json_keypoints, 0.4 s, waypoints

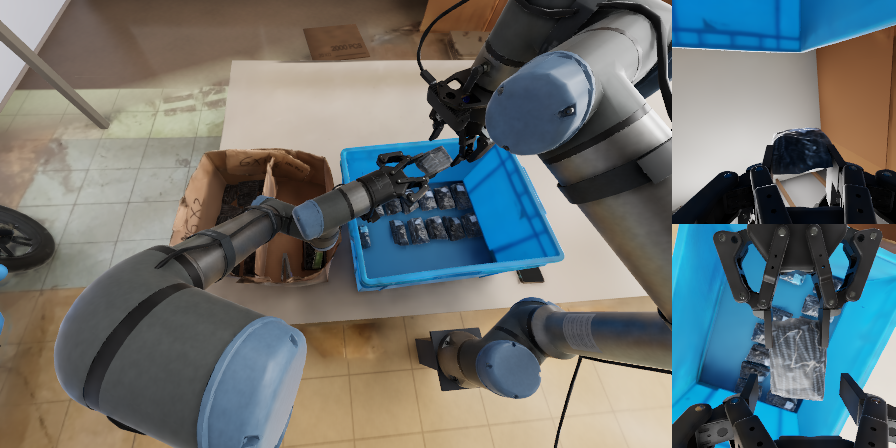R 458 -217 411, 0 0 -100, 91 41 0, 72. L 443 -185 375, 41 -91 0, 91 41 0, 48. Camera 117 64 831, 39 -7 -92, -7 -100 4
{"right": {"points": [457.5, -216.5, 530.6, 415.9, -235.7, 410.5, 500.0, -198.1, 410.7]}, "left": {"points": [393.5, -76.0, 375.3, 474.1, -171.2, 375.3, 412.0, -199.3, 375.6]}}

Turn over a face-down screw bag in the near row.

{"right": {"points": [457.6, -216.3, 550.6, 416.2, -235.6, 430.6, 499.8, -198.1, 430.6]}, "left": {"points": [393.5, -75.6, 375.3, 454.0, -179.9, 382.7, 432.1, -189.8, 368.0]}}
